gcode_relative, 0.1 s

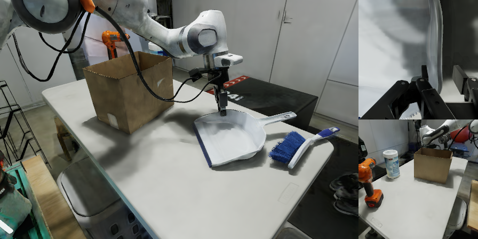R 712 -205 40, -5 -27 -96, 66 71 -23, 40. Camera 144 -595 438, 56 63 -54, 73 -68 -3

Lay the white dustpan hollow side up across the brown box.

G91 G1 X0.0 Y0.0 Z0.0 A0.0 B0.0 C0.0 S23.9
